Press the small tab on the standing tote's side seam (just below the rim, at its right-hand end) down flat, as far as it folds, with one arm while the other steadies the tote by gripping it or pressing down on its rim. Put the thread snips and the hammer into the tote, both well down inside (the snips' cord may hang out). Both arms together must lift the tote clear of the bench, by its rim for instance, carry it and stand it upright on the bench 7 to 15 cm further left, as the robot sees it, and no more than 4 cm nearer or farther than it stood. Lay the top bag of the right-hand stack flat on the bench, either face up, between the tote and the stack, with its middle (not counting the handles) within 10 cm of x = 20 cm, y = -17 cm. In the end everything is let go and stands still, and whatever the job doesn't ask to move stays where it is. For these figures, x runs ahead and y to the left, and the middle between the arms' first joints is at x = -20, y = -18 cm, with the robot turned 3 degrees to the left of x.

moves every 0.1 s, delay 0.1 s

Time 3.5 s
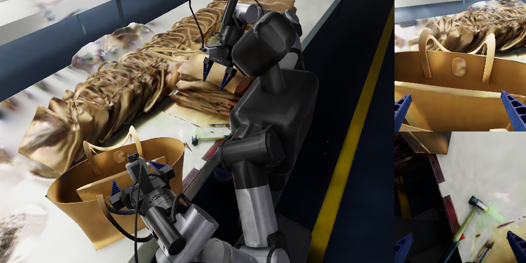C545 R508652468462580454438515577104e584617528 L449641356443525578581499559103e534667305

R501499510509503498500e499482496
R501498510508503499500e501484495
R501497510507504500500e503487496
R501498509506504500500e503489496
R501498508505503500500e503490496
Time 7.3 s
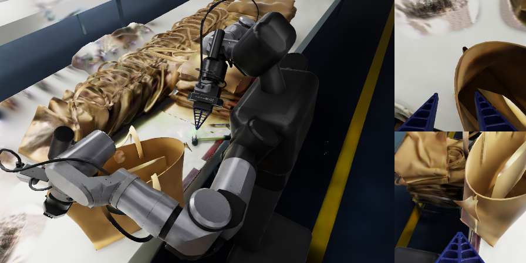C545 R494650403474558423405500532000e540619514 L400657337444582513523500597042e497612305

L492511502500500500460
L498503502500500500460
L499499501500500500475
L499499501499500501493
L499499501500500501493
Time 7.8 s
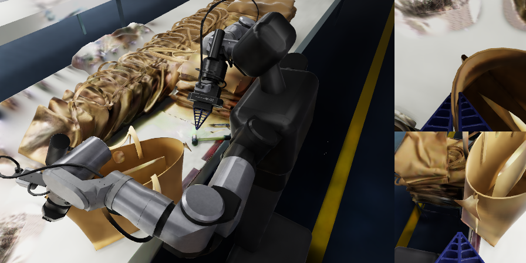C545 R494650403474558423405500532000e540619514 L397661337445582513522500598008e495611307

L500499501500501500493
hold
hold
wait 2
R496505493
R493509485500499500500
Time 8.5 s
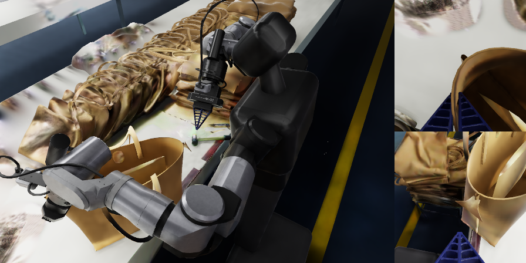C545 R493651403473558423405500532000e539620513 L397661337445582513522500598008e495611307

R489514479
R485517477500499501500
R486517484
R487514492
R489510496
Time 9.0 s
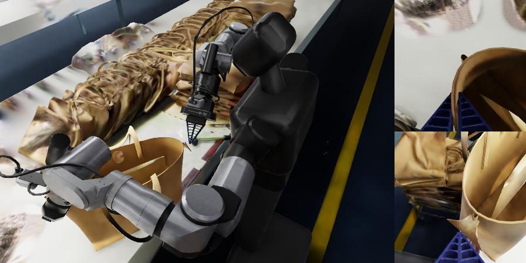C545 R487658393474557422405499531000e531622506 L397661337445582513522500598008e495611307

R492507496
R492505496
R492504497
R495502498
hold
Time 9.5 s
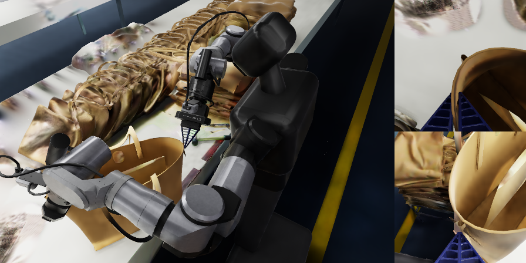C545 R483661392474558422405499531000e529624504 L397661337445582513522500598008e495611307

hold
hold
R503496509
R506493519
R514496536503505495514
R521501547507509490508
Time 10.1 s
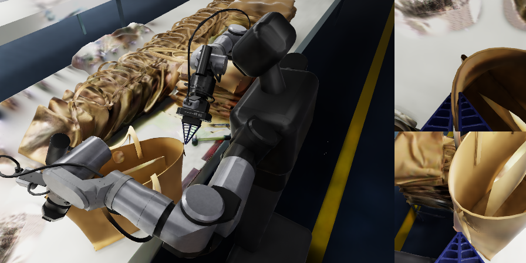C545 R485660397474559423405501532002e532623507 L397661337445582513522500598008e495611307

R527514551513515484514
R531526551517521478509
R534532550519522476517
R534532549519522477513
R537533547518521478515
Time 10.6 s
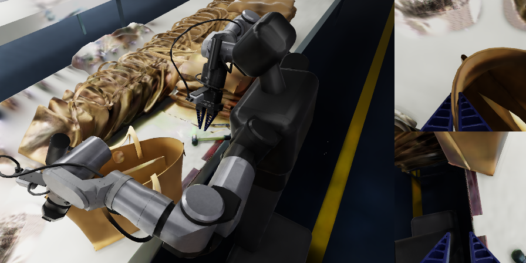C545 R500671424479585451427519565025e542613514 L397661337445582513522500598008e495611307

R540534545518521478509
R543535542517520479509
R545536539515518480505
R548537536514517480505
R550537534514517480500
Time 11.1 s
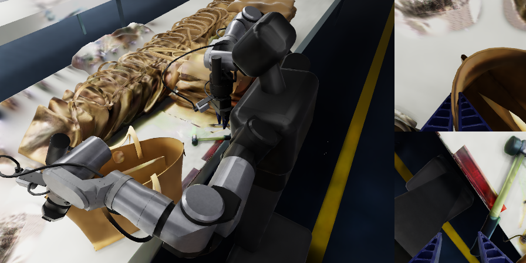C545 R521690446503599484465516592042e543610513 L397661337445582513522500598008e495611307

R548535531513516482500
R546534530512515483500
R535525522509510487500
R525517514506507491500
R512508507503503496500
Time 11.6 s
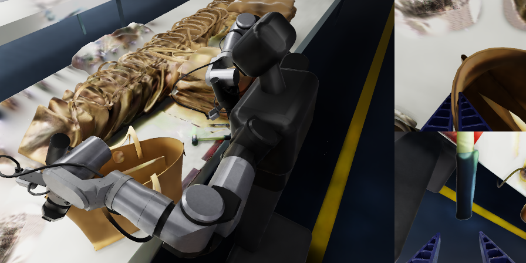C545 R542705461529596500493502600044e542616515 L397661337445582513522500598008e495611307

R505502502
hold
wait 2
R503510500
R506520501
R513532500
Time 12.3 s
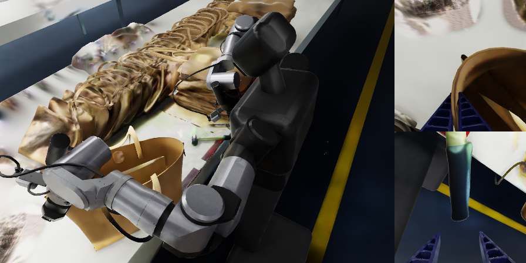C545 R544710462530595502495500600044e542619515 L397661337445582513522500598008e495611307

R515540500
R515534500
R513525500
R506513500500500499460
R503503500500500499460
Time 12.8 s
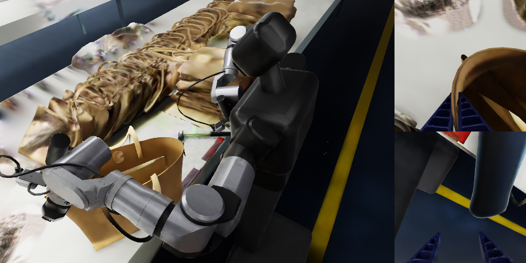C545 R550725462531595502494500600036e541629515 L397661337445582513522500598008e495611307

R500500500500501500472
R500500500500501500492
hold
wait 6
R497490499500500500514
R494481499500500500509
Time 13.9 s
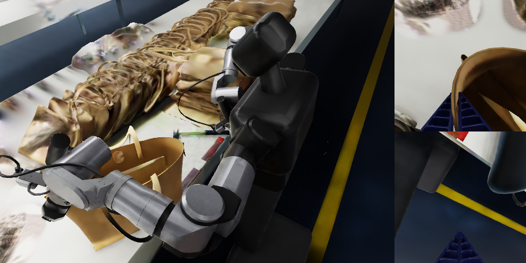C545 R550725462532595502495500600002e541629516 L397661337445582513522500598008e495611307

R480469503500500504522
R472461506500501507517
R456468512500502515524
R447478517500503520516
R458487514500503516513
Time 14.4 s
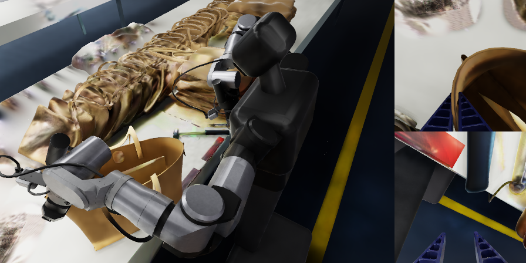C545 R536710465518598500498500600036e546618518 L397661337445582513522500598008e495611307

R471492509500503511506
R486496505500501506500
R495498502
hold
hold
